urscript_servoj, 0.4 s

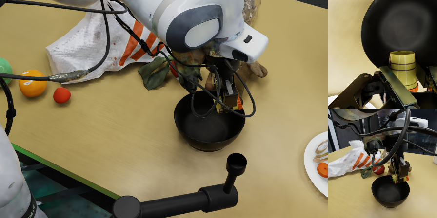R joints -26 -6 -6 -137 -8 138 23, 428 -283 130, 6 -13 -99, 77 64 -4, 40. Camera -214 -512 863, 56 34 -75, 52 -86 0
servoj([-0.4566, -0.1111, -0.1016, -2.3932, -0.1398, 2.4164, 0.4034])
rq_move(134)

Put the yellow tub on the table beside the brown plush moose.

servoj([-0.4799, 0.1444, -0.1377, -2.0664, -0.0827, 2.2857, 0.8743])
rq_move(255)
